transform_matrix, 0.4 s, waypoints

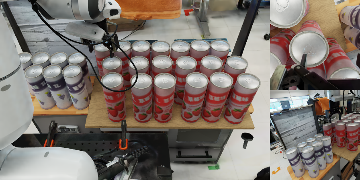R 590 -19 303, 1 1 -100, 33 94 1, 88. Camera -131 -209 908, 66 6 -75, 5 -100 -4
matrix: -0.942 0.335 0.014 0.590 0.335 0.942 0.007 -0.019 -0.011 0.011 -1.000 0.303; gripper: 0.088

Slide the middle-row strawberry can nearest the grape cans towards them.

matrix: -0.869 0.495 -0.011 0.577 0.495 0.869 0.002 -0.045 0.010 -0.004 -1.000 0.284; gripper: 0.089
